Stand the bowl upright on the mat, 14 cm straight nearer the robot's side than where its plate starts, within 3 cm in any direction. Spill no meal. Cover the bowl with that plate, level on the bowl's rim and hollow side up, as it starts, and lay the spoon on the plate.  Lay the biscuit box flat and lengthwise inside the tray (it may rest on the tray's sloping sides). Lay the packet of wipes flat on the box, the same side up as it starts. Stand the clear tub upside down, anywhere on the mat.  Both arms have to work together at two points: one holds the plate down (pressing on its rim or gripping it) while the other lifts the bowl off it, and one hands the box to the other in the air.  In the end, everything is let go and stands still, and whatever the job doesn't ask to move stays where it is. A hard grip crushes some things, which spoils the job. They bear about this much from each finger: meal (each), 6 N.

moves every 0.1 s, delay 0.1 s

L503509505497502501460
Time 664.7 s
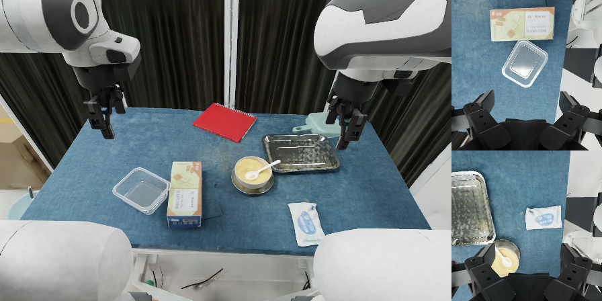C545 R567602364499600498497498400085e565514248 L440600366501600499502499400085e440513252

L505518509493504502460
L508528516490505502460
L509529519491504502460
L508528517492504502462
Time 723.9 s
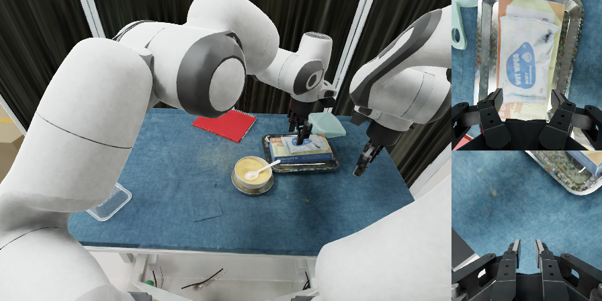C545 R599643374486598485568520570020e574508297 L561651416505600494522493403055e482544338

R468500512 L467499484496491496460
R469500512 L466498486496491496464
R469500512 L467499485497491496472
R469499513 L468499485497491496481
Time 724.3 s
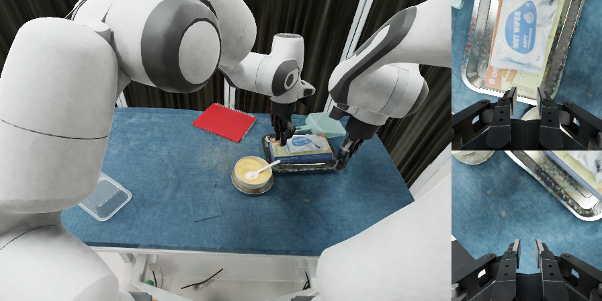C545 R586643379487598485568520570020e571508298 L547650411511599489535486407019e473534335

R468499513 L467499486496491496490
R469500512 L467499486496491495500
R469501512 L467500487497491495500
R469501512 L468501486497491496500
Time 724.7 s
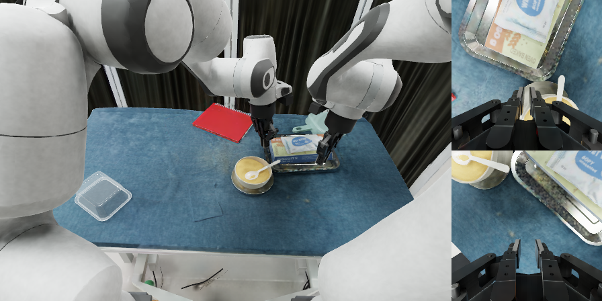C545 R575643384487598485568520570020e569508301 L535650407518597486545479413009e466528332

R469500512 L469500485496491496500
R471500511 L471500487496491495500
R474501510 L471500489497491495500
R476502509 L475502489497491496500
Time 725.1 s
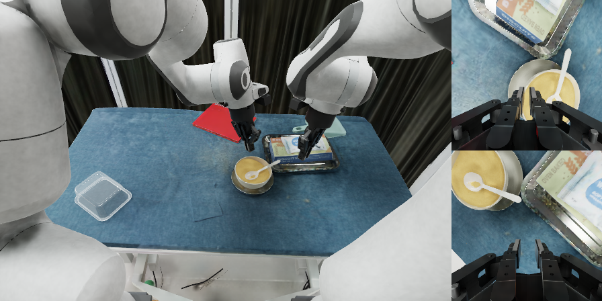C545 R563643389487598485568520570020e566509304 L522650402526595483555471421009e459522329

R477502509 L477502489496491496500
R479501508 L480502490496491496500
R480501508 L479502492496491496500
R482502507 L482502492497491496500
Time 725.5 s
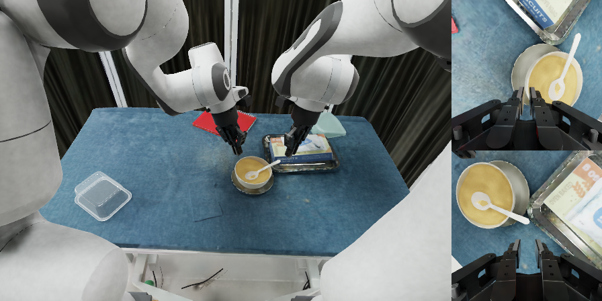C545 R554644393487598485568520570020e563510308 L512651398534592481564462433009e454520326

R483502506 L483503492497490496500
R485502505 L485505492496490496500
R486502505 L486506493496491496500
R486502505 L489507495496491496500
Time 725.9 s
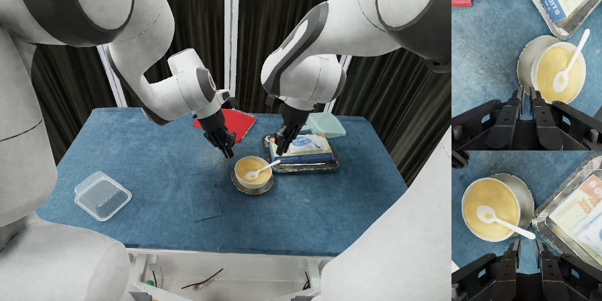C545 R547645395486598485568520570020e561511310 L506653396542589481570455445009e452519325

R487503505 L490509495496491496500
R488502504 L494511495496491496500
R489502503 L496512496497491496500
R490503503 L499510497497490496500
